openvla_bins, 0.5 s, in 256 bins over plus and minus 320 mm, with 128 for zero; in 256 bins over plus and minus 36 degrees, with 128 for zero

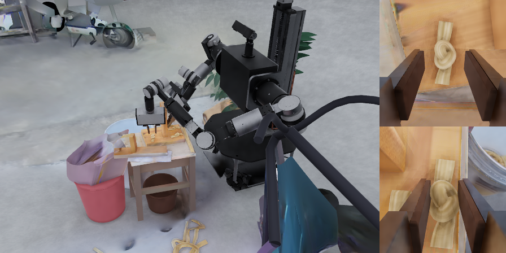R -122 -13 1860, -54 78 31, -31 -53 79, 19. L -195 24 1743, -3 61 79, 100 -5 7, 29. Camera 1529, 0 -83 -56

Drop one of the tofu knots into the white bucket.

130 122 125 128 113 117 49 128 128 128 128 128 128 105
